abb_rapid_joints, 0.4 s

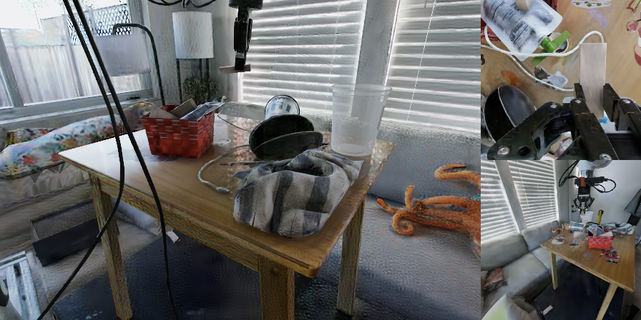R joints -2 3 8 -100 5 102 54, 566 83 180, -6 9 -99, 75 66 2, 24. Camera 105 -426 218, 62 69 -38, 74 -67 -1
MoveAbsJ [-2.1,3.4,8.2,-100.2,4.8,101.8,54.2], vmax, fine, tool0;
g_MoveTo 24.3;

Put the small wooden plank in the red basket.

MoveAbsJ [-0.6,-14.1,9.0,-120.8,2.1,111.0,35.6], vmax, fine, tool0;
g_MoveTo 0.0;
